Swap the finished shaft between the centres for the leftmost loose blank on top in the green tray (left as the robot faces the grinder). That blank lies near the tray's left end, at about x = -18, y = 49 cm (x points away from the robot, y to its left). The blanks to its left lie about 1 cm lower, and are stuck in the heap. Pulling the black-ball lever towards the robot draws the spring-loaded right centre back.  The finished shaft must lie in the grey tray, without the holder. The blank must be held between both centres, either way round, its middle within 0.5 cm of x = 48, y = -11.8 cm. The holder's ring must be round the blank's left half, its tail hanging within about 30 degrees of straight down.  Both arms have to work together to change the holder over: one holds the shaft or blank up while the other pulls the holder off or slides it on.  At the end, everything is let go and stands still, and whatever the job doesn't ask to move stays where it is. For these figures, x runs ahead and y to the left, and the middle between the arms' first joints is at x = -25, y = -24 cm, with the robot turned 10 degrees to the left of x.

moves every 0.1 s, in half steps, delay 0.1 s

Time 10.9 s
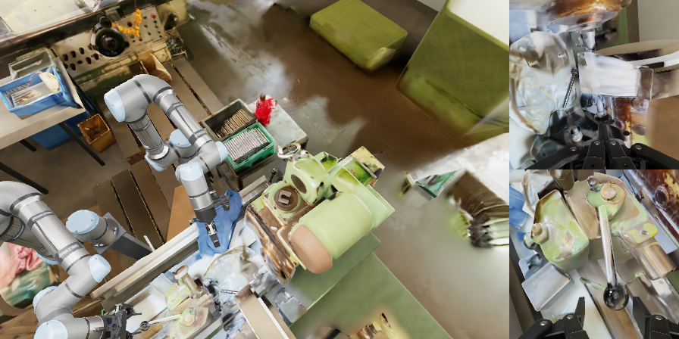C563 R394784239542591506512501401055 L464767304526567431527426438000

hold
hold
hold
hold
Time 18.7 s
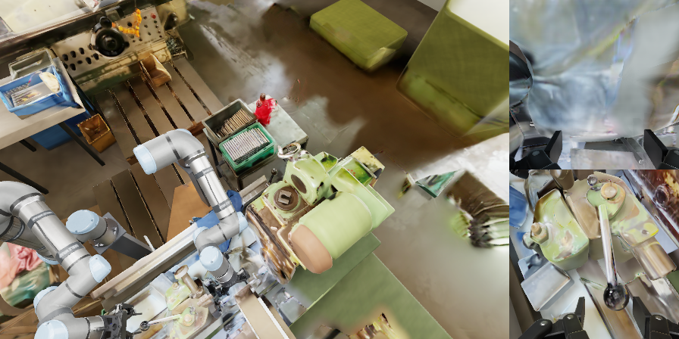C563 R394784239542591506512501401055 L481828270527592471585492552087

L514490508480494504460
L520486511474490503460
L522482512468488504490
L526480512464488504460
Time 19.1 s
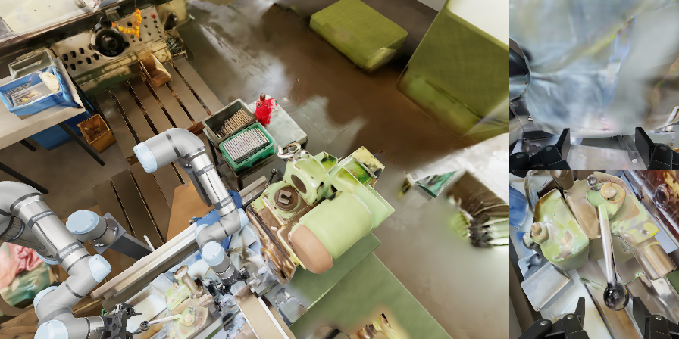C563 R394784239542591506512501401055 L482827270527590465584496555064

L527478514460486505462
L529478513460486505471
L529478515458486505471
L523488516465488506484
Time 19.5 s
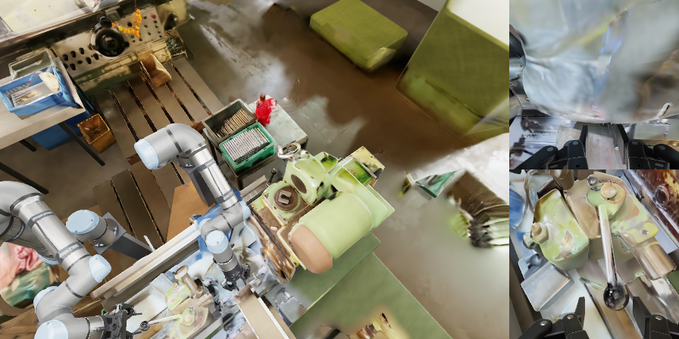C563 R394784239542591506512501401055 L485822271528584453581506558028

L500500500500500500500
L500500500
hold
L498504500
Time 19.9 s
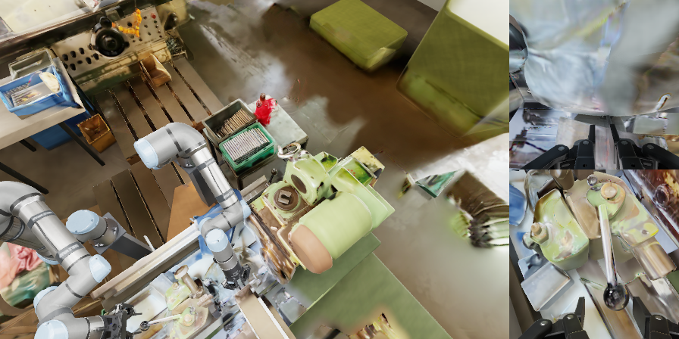C563 R394784239542591506512501401055 L486821271528583452581506558018

L498504502
L498504502
R500500500500500500484 L498498502
R500500500500500500484 L496492503502500502500
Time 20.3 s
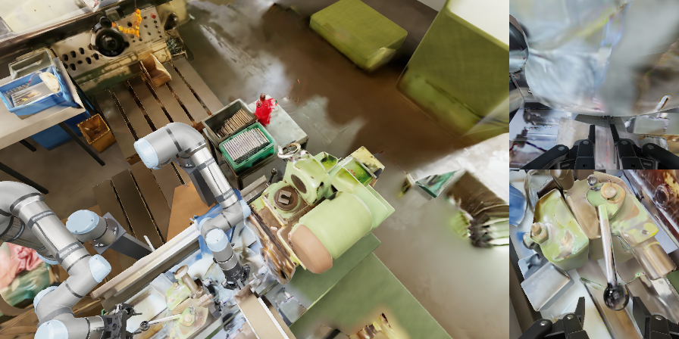C563 R394784239542591506512501401055 L485821271528583452581506558018

R500500500500500500484 L493474507505500505500
L488458510509500506500
L483428517509502506500
L478406522509502505500
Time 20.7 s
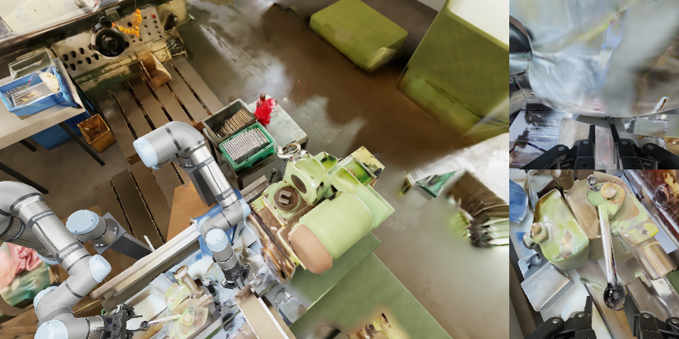C563 R394784239542591506512501401039 L485819272527585454581507559018

L468372538505508495500
L459344554500514488500
R498494498 L450320572493524475500
R494488499 L442308587492532467500
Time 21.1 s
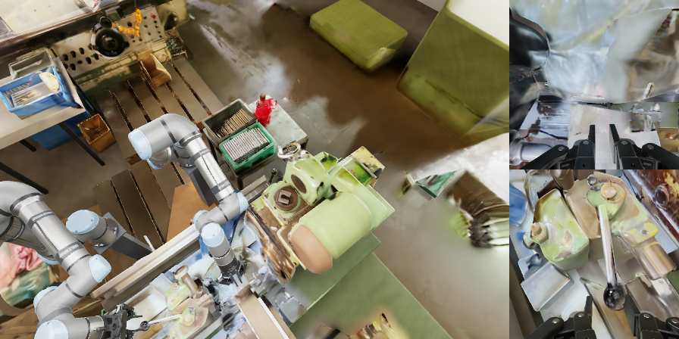C563 R394784239542591506512501401039 L481805276526585455582505557018

R482456501498498500479 L433306605492546455500
R470426503498494502479 L427308617493558446500
R475392531487472508479 L421314628495570436500
R482366558478452514490 L417320637496578430500
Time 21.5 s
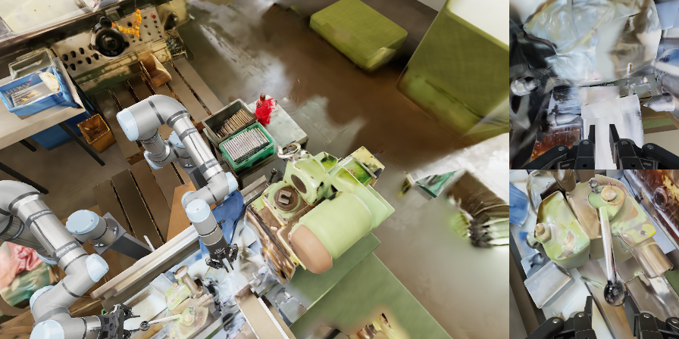C563 R393780239542591506513501401032 L474783287531579447591492541018

R498352590467430520494 L410334646499584425500
R510346612459412523500 L407344653498586423500
R521358618454402526500 L401370664500590421500
R527372615450396529500 L397392673500590419500
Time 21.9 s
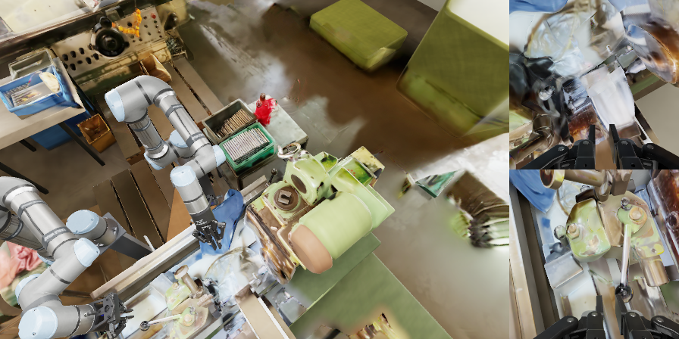C563 R392764248533594505538491408018 L463762305533569435593465510018

R532398602451392531500 L393418684499592417500
R537418591449390531500 L388438691499592417500
R539436580449390531500 L386452695499592417500
R542446574449390531500 L386460693500590419500
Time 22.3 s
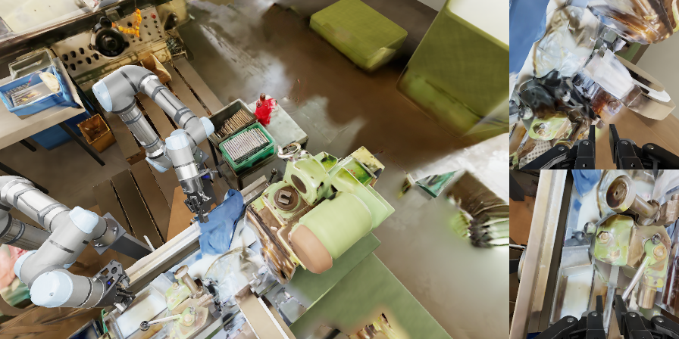C563 R396750261521598497575482436018 L451751327526559423573436477018

R532462553461416523500 L411472648499570435500
R534464553461416523500 L420476634500564443500
R525476536473442517500 L431480606497552452500
R528474542469432520500 L446484597501548459500
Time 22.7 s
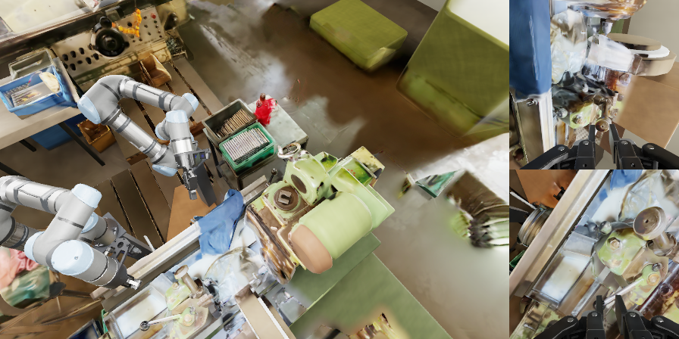C563 R400745268513598486595483474018 L440747347516553417542420457018

R522480531476450514500 L448482586498542464500
R514484522482464511500 L455478567494534468500
R514484522483464509500 L458478558495528472500
R516484523482462511500 L460478552493526475500
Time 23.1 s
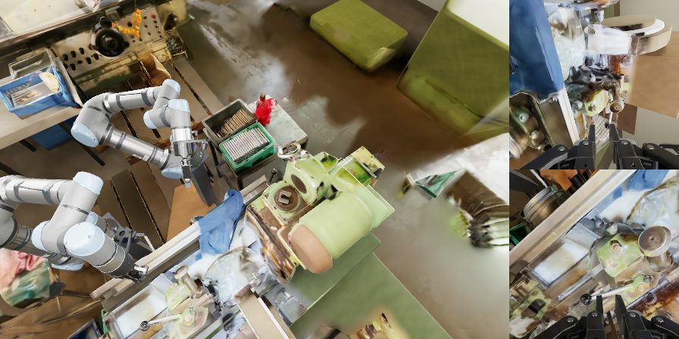C563 R403743272511597478599488497018 L434746357509552415522416451018

R513488518485468509500 L468482538495518481500
R511490514489476506500 L478486524496512487500
R506494509494486503500 L484488513496508491500
R503496504496494503500 L491492506499504494500
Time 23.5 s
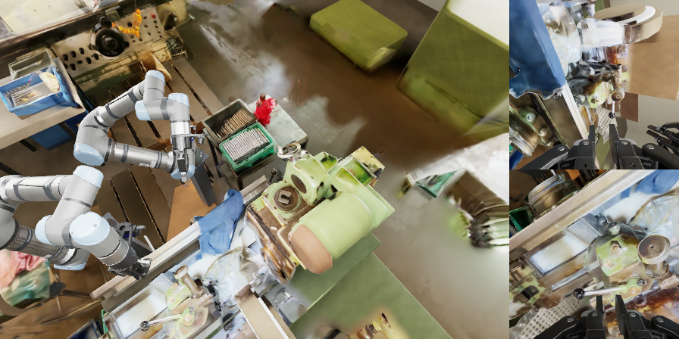C563 R405741274511596474599491510018 L431745363505550413511414451018

L494494503
L496496501
L498496500
hold
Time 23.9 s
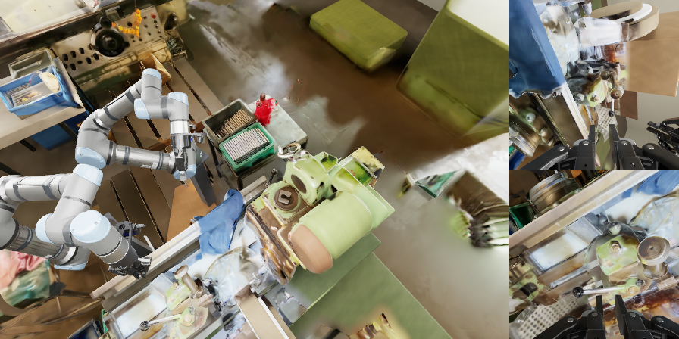C563 R405741275511596473599492512018 L430744363505549413509413451018

hold
hold
hold
hold
hold
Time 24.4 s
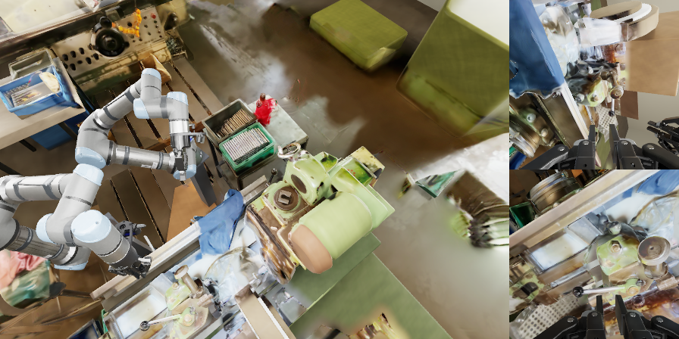C563 R405741275511596473599493513018 L430744363505550413508413451018

hold
R513502506500496500500
R526504510500492500500
R563512521500478502500
R597518533499466504500
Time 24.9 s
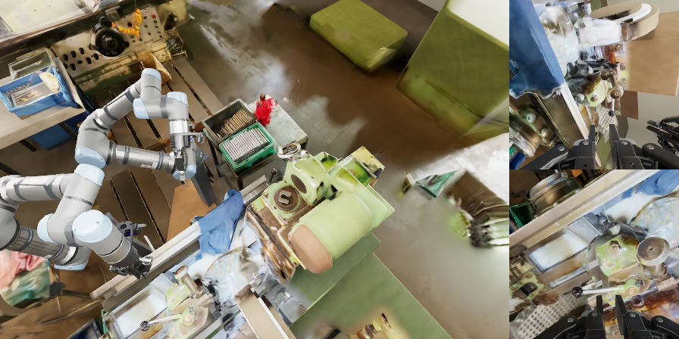C563 R406741275511596473599493514018 L430744363505550413508413451018

R641524548499452504500
R673530559497442507500
R692538561497436507500
R700546564497434507500
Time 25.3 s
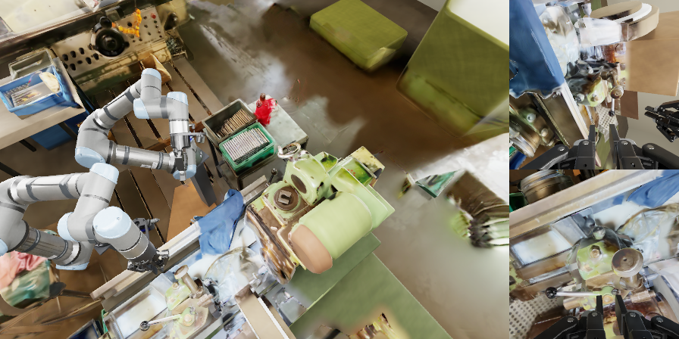C563 R421744280513596474595495530018 L430744363505550413508413451018

R692564551497442507500
R682580539497448507500
R664602518499460504500
R649620502499468504500
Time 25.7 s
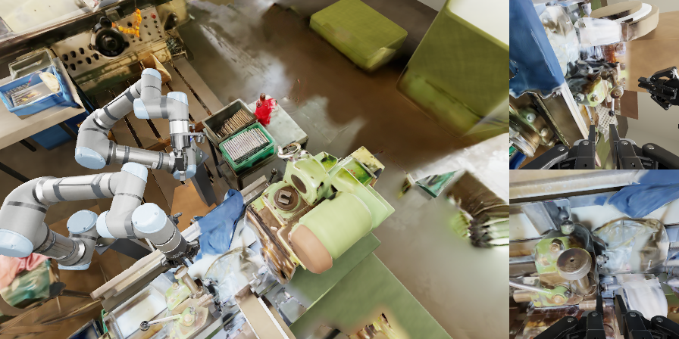C563 R444751286517596477585498553018 L430744363505549413508413451018

R638634490498476502500
R631642481498480502500
R620646477498482502500
R611650474496484503500
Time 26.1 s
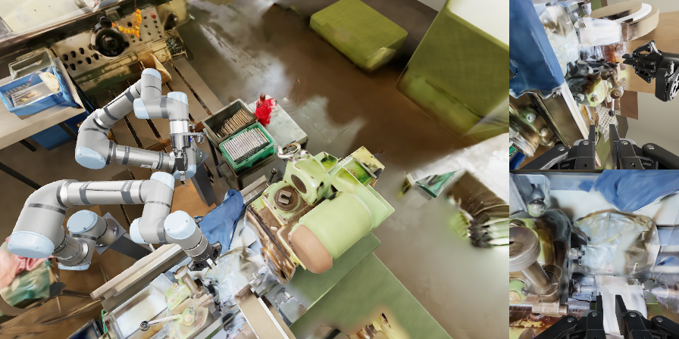C563 R461766286518596479578499562018 L430744363505549413508413451018

R595654475490488502500
R579654476486490500500
R565656476480494502500
R555656478476496500500
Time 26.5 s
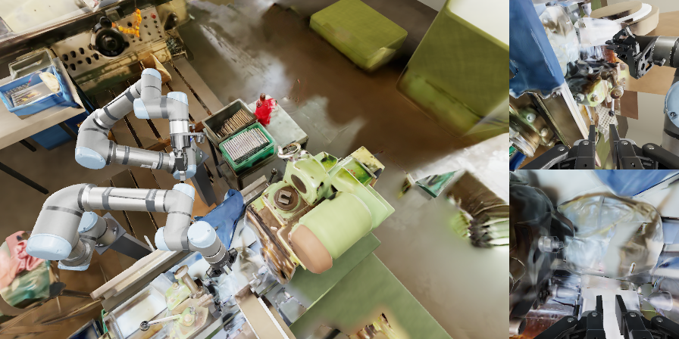C563 R474786282519595476575502567018 L430744363505549413508413451018

R547656479474496501500
R543656478472496501500
R539646479474498501500
R535636478476498500500
